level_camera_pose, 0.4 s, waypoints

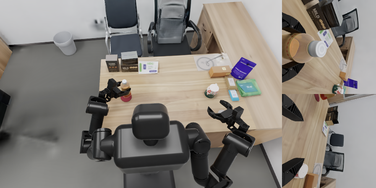R 449 952 455, -43 27 86, 90 0 44, 94. L -125 1019 631, 64 44 63, 70 1 -72, 68. Camera 1175, -2 87 48, 100 2 0
R612738364457527586590500544094 L469755408564544563570501428068

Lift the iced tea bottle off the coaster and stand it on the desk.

L489758397574543551554506416040
